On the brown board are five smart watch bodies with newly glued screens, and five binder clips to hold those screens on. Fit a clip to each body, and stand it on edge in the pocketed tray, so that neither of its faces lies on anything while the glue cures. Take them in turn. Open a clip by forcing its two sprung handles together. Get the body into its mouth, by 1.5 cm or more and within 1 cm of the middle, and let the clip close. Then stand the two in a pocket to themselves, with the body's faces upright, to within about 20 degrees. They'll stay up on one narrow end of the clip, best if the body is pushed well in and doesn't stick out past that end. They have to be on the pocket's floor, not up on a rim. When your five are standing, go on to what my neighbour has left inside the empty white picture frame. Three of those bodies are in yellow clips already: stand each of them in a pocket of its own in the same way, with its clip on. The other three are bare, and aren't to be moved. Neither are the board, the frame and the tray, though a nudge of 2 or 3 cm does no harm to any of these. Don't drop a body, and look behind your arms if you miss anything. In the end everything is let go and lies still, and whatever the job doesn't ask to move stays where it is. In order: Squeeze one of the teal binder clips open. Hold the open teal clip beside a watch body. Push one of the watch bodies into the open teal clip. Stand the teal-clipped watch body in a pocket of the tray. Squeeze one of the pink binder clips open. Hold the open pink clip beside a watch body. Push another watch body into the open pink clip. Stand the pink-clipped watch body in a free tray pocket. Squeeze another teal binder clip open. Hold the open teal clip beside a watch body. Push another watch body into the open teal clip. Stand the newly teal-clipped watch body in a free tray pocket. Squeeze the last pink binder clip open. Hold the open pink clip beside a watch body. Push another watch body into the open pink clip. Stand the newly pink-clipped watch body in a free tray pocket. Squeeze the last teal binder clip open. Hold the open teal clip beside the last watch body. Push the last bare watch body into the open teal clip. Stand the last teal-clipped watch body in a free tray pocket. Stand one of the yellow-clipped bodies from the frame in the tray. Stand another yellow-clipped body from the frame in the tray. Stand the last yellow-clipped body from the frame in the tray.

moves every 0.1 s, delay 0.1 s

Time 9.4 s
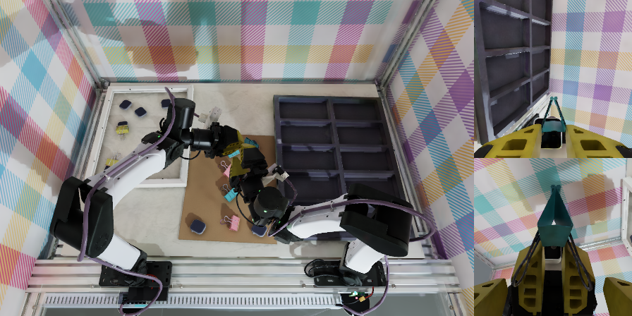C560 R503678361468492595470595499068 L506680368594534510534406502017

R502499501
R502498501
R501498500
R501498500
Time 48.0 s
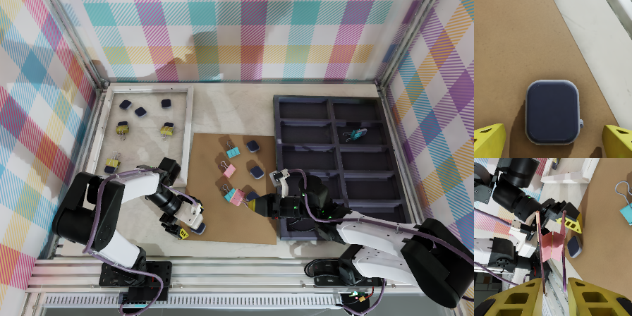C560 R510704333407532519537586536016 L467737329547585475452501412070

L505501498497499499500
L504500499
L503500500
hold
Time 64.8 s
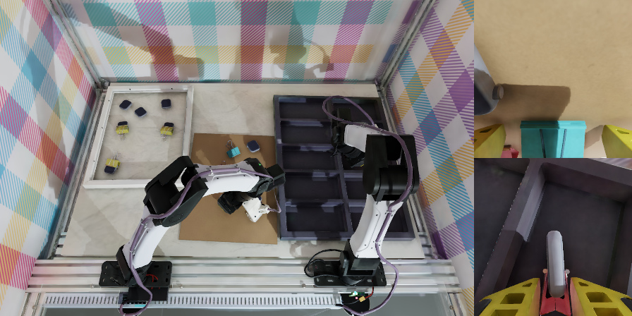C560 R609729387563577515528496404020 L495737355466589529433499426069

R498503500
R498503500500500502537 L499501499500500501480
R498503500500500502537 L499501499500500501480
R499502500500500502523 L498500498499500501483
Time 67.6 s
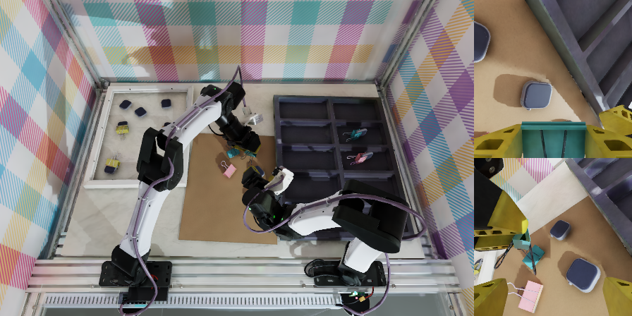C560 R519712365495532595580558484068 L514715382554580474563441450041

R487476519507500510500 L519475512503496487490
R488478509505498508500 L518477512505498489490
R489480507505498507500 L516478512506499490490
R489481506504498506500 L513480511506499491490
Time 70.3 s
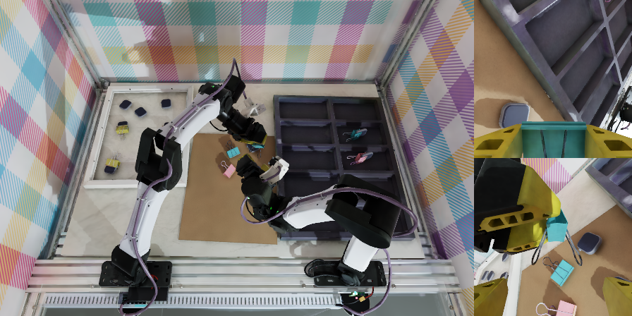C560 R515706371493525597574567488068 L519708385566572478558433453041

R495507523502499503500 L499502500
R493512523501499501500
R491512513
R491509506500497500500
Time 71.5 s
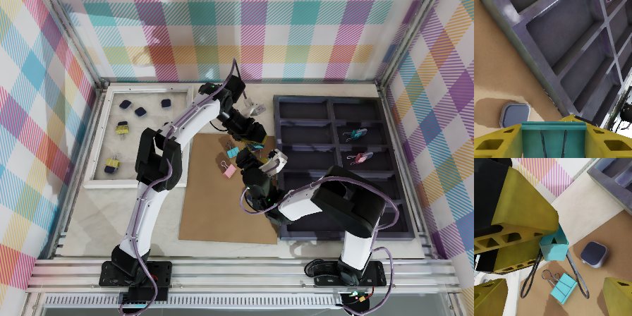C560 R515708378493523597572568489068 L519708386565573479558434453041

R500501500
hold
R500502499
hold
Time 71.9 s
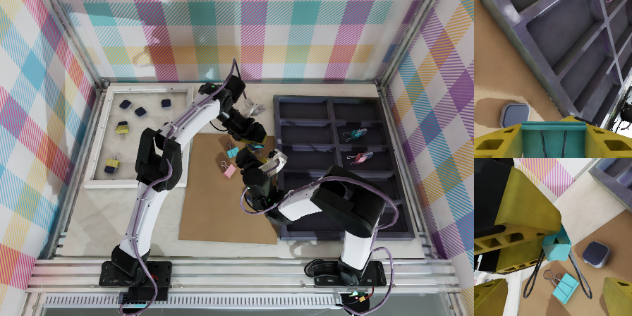C560 R515708378493523597572569489068 L519708386565573479558434453041

hold
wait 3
R501501500499500500471
R501501500499500500471
R501501500499500500485
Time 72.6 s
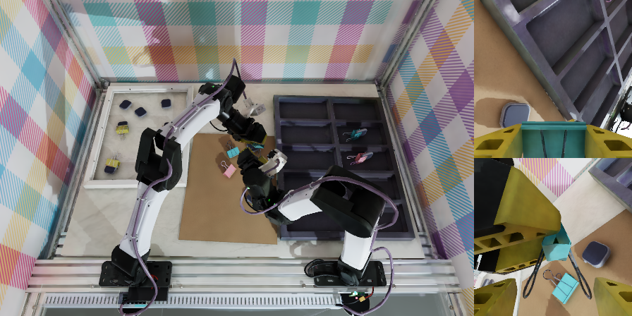C560 R515708378493523597572568489049 L519708386565573479558434453041

hold
hold
hold
R500500500500500501460 L501501500500500500533
L501501500500500500533
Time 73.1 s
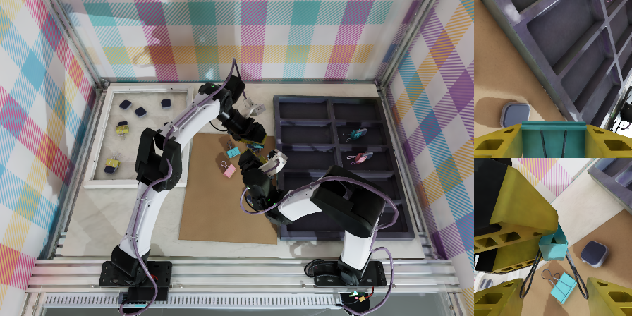C560 R515709378493524597572568489035 L519708386565573479558434453047

R500499500500500500474 L501500500500500500520
R500499500500500500484
R500499500500500500484
R500499500500500500484
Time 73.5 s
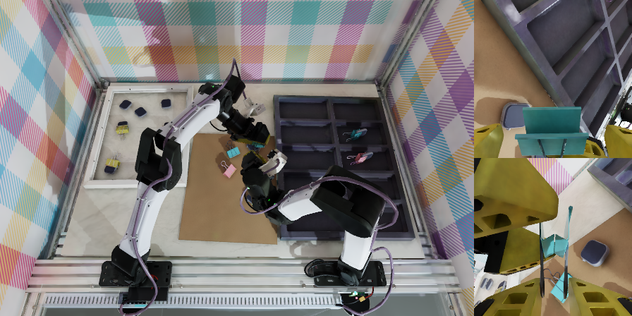C560 R515709378493524597572568488017 L519708386565573479558434453073

L489489503
L478477505
L471466507
L466460510
R500499498499491488490 L475472505
R499499496498481476490 L486488498498503500500
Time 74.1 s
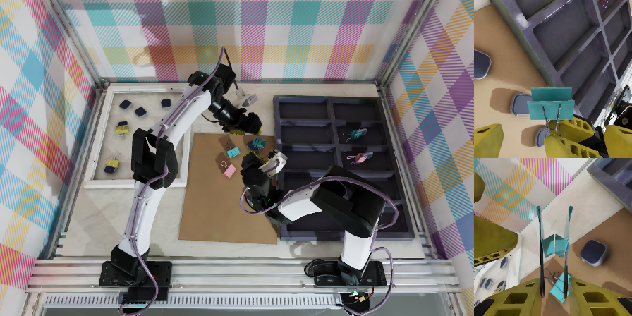C560 R515709378492524597573568489017 L512699389566573482559435452073

R500499493499471464490 L495500493497504500500
R502501490500465457490 L500502494497503500500
R499505487503460454490 L501504496498503499500
R496509485505456453490 L502504498498502499500
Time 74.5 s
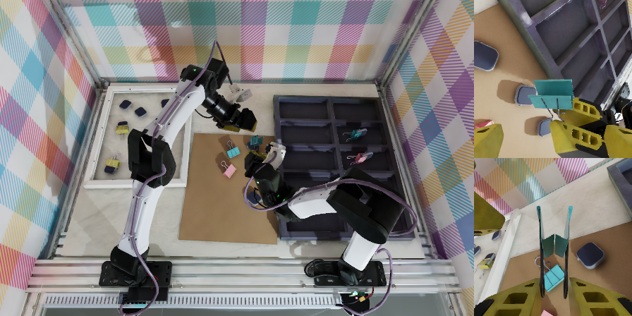C560 R515707378477530593589544507017 L508696389565574481560435452073

R495511483508453454490 L502503499
R494510482511451456490 L502502500
R493508480516449460490 L502499499
R492508478519447463490 L502497500
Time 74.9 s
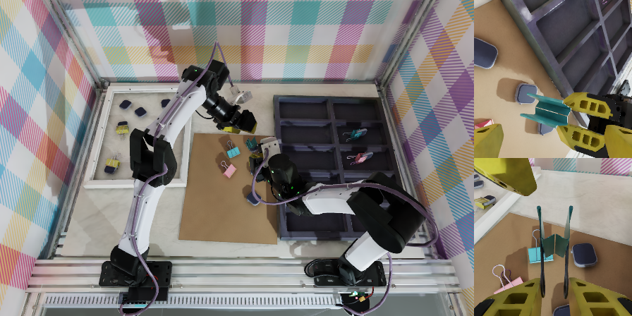C560 R515708377456540580589504546017 L509698389565573479559435453073

R492507477523446467490 L501497500
R492505476526444471490
R491501475531444477490 L498519519519507510500
R490498475535443482490 L496537539539513520500
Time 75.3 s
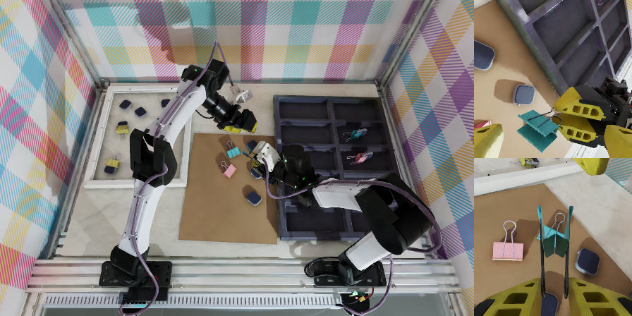C560 R516711374436546562554469579017 L509697389565573479558434451073

R488496476539444487490 L497554544548518528500
R488498477541445491490 L499564544550520532500
R489498479541449496490 L498559533542518529500
R490494481542452501490 L498547528536515525500
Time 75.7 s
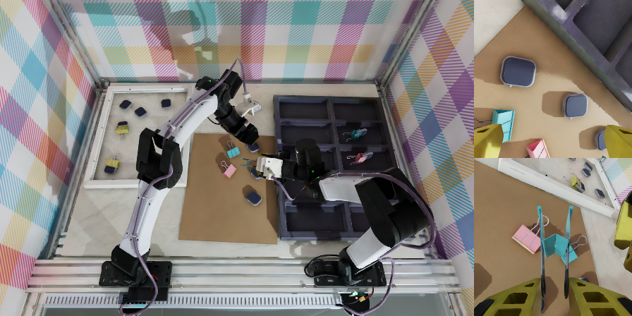C560 R516712369417541539507439579017 L509715394544590494556467424073

R491492484532465504490 L496522527527508515500
R491491488522476504490 L496502527521503508500
R493491491513486504490 L496491525516500504500
R494493495508491504490 L495491520512499503500
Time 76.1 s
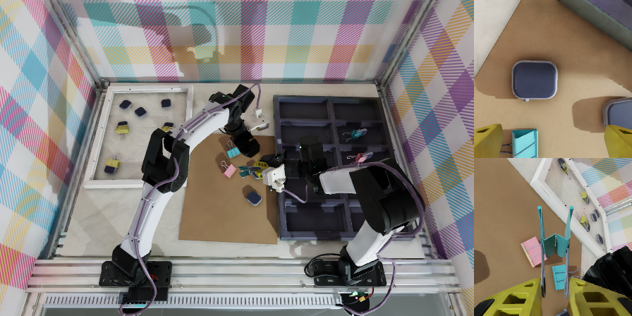C560 R514712366408534522485421559017 L510726396531595505548489413073

R496496497505494503490 L495491517510498502500
R497497498503495503490 L495491516510497501500
R498498499502496502490 L497491513508498501500
L498491508506498501500
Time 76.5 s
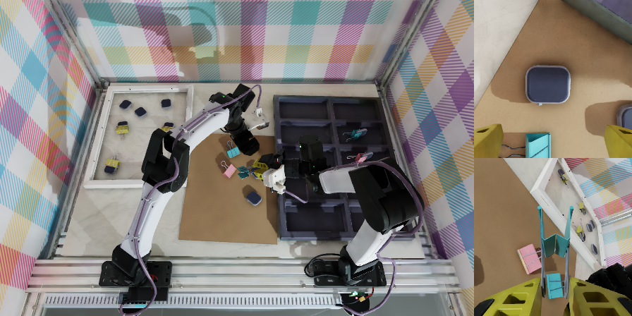C560 R514711365407531518484418554017 L509727398529595510548495412073

L499488506504499499500
L500488503503499499500
L500490501
L500495500
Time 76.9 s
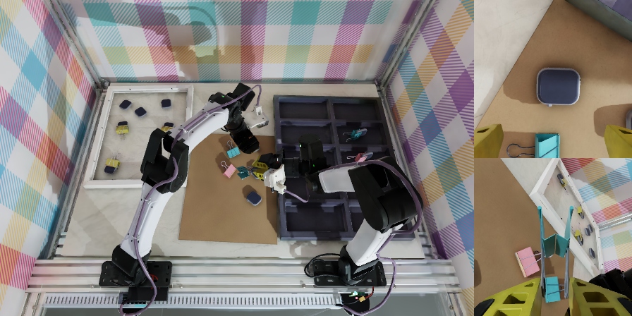C560 R513710364406529517483417553017 L509725400528595515549499413073

hold
L500504498
L500504498
L500504498
L500504498
L500504498
L500504498
L499504498
L499504499
L499504499
L500503498
L506515502500501499500
L512527505502503498500
L513538505501503498500
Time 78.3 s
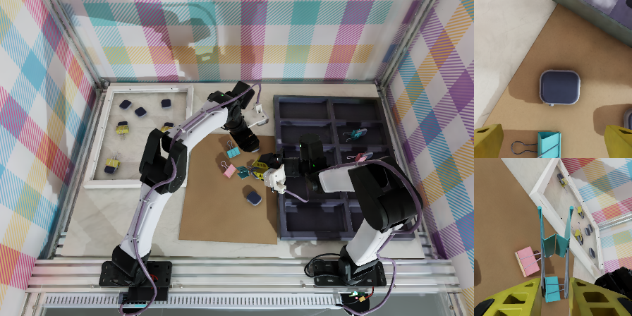C560 R513710365406529517484417553017 L509723401529594516549500413073

L512546504
L511542501499502500500
L510533499
L509524500499502500500
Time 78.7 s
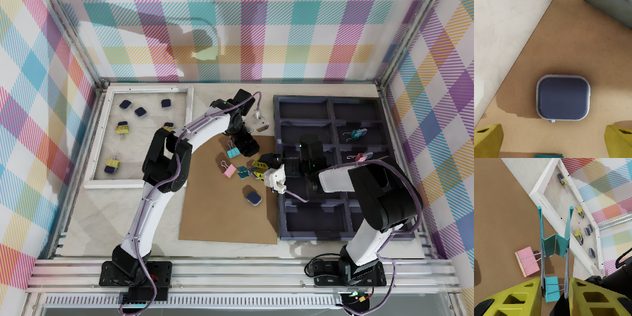C560 R513710365406529517484417553017 L510733401528595516548500412073

L507521501
L506520501
L506518500
L505515500
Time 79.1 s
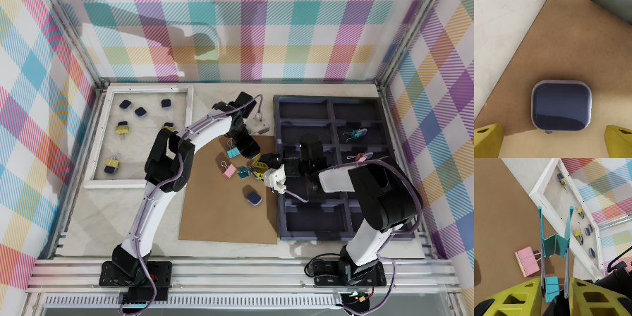C560 R513710365406529517484417553017 L511735401528595515548500412073

L505512500
L505513500
L505513500
L505512499
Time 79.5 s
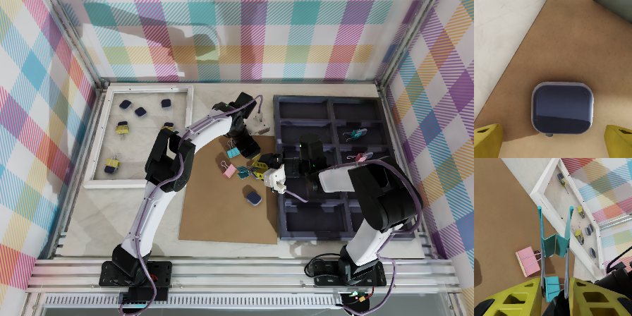C560 R513710365406529517483417553017 L511736402529595516548500412073

L504508499
L503502499
L501502499
L501502499
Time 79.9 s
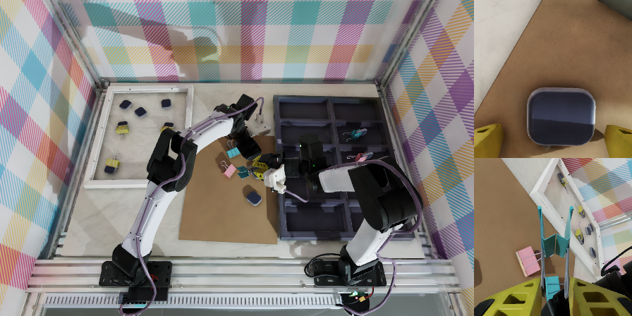C560 R513711365406530517483417554017 L512738402529595516548500412073

L501502499
L501502499
L501502499
L501502499
L501502499
L500502499
L500502498
L500502498
L500502498499501500480
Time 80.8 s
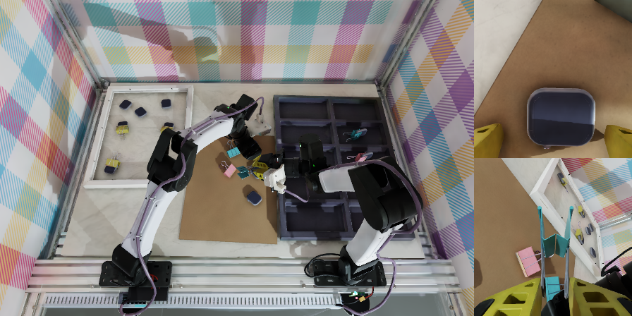C560 R513711365406530517483417554017 L512738402529594516547500412073

L500502498499501500480
L499502497498501501483
L498502497498500501492
L497502497498500502490
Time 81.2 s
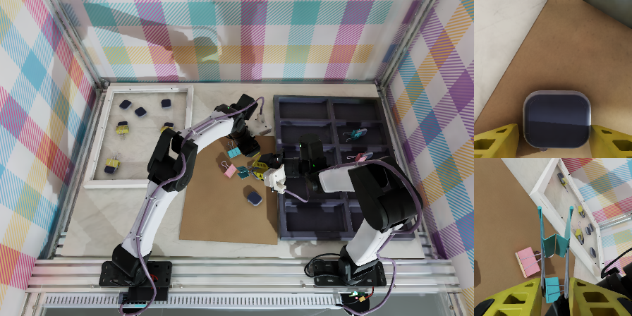C560 R513711365406530517483417554017 L513738403530594516547500412048

L496502497498500502494
L496502497499500502488
L497501497499500501489
L497485498500500501489
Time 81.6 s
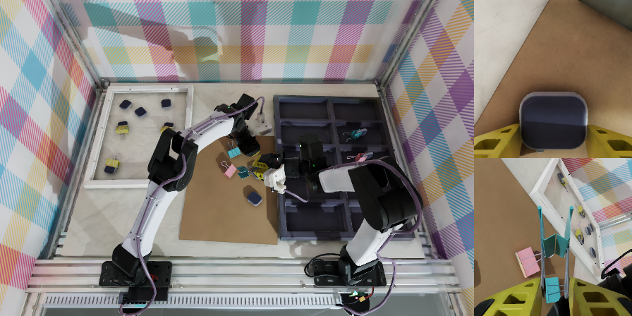C560 R513711365406530517483417554017 L513738403530594516547500412045

L498468500501500500490
L490451492497501501490
L485434488495502501490
L466435474490503500490
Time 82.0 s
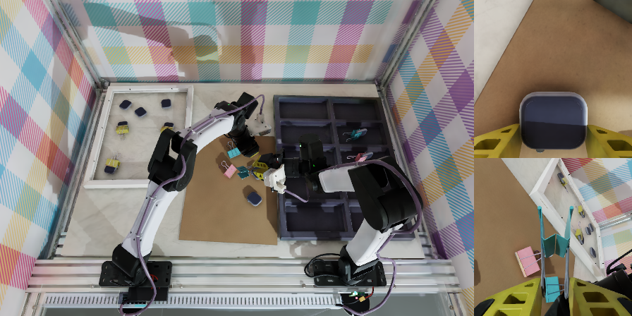C560 R513711365406530517483417554017 L511735399527596510546496411045

L449442460486505499490
L435448445480505498490
L433448440478505495490
L452446431476505490490
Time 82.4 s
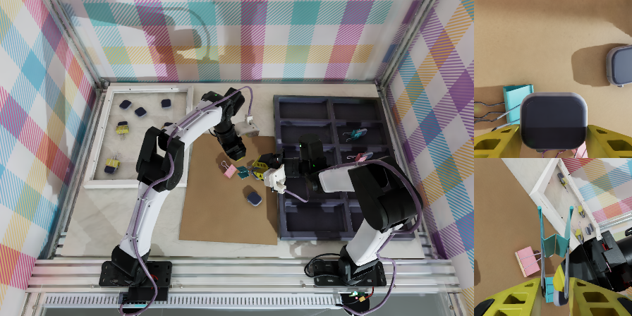C560 R513711365406530517483417554017 L497727387524596489543479412045

L468447420473505487490
L489449419473503486490
L503451422473501486490
L517459449484498487490
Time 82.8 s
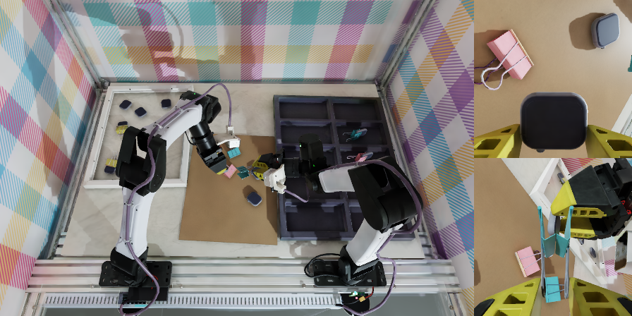C560 R513711365406530517483417554017 L486719365529587460540451423045

L527467472494496488490
L522471488500495490490
L513473495503495493490
L506474501505495494490
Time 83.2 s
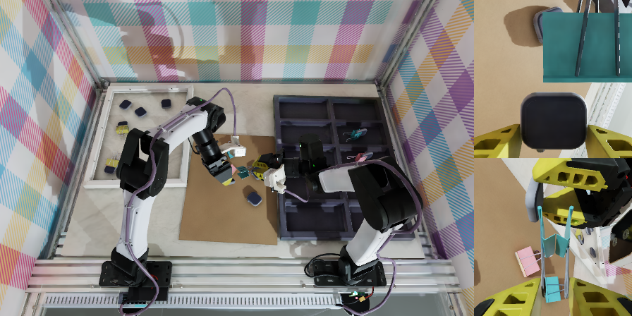C560 R513711365406530517483417554017 L491716355535578448536438430045

L503475503506496494490
L502475504506496495490
L501476503506496495490
L502478503506497495490
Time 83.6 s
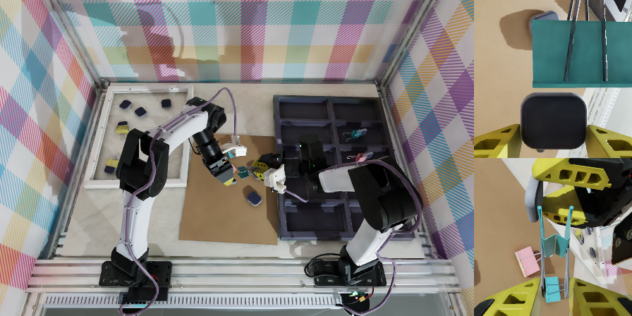C560 R513711365406530517483417554017 L492715354536578449536437431045

L501483502505498496490
L501490502503499498490
L499498502
L499501501
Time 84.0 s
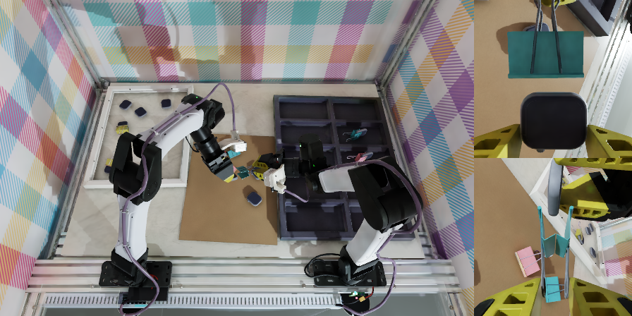C560 R513711365406530517483417554017 L493710355540578453535439429045

L499502501
L499501501
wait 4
L503502501500499500490
L505502503501499500490
L511503505502498499490
L516503506503497499490
L518503507504497499490
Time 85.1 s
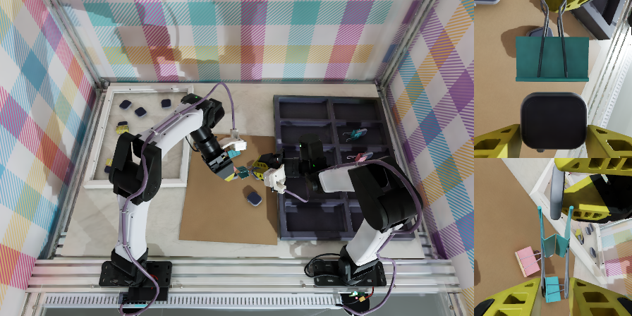C560 R513711365406530517483417554017 L494710356542579455537440429045

L520503506504497499490
L518503504504498499490
L514502504503499499490
L509502503
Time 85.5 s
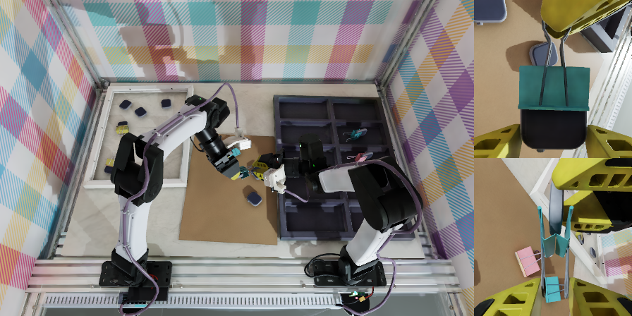C560 R513711365406530517483417554017 L498711358543580459539442428045

L506501502
L506501501
L506501501
L506501501
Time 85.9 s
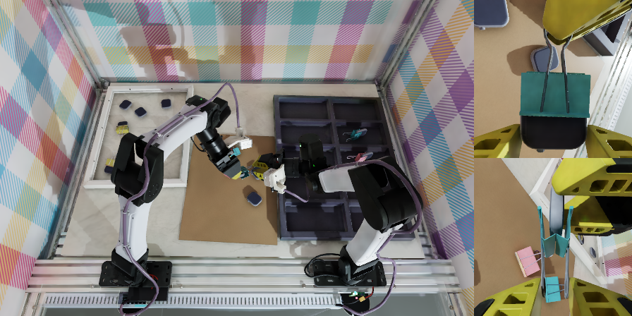C560 R513711365406530517483417554017 L499711358544580459539442428045

L505501501
L503501501
L502501502
L501501502
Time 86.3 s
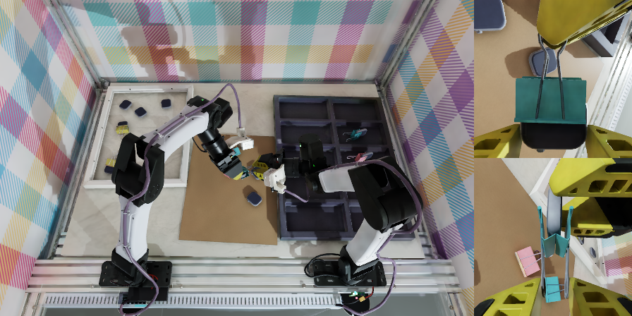C560 R513711365406530517483417554017 L500711358544580460538443428045

hold
hold
hold
hold
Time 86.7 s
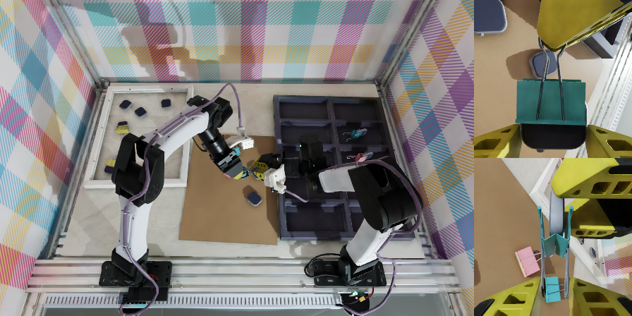C560 R513711365406530517483417554017 L500711358544580460538443427045

L500502500
L500502500
hold
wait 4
R500500500500500500537
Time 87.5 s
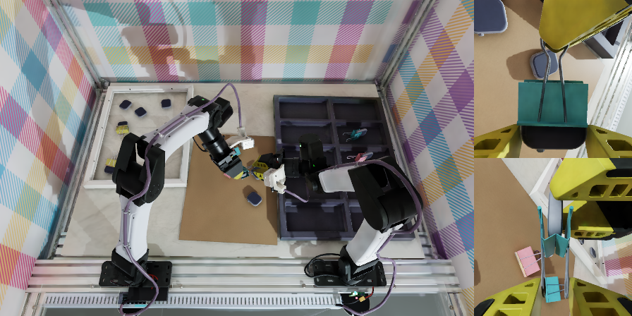C560 R513711365406530517483417554017 L500711358544580460538443427045

R500500500500500500537
R500500500500500500527
hold
hold
